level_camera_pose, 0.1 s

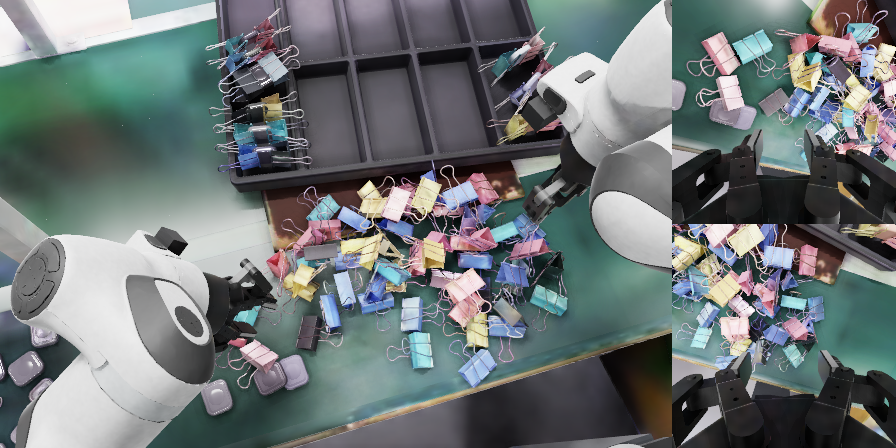R 277 678 306, -1 100 0, 83 1 56, 60. L -104 757 177, 42 90 12, 61 -37 70, 38. Camera 936, 0 93 37, 100 0 0
R569670326499600500583501556060 L474689294542590512561463570038

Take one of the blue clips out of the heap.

R569670327500600500581500558060 L479694297546588512541467585038
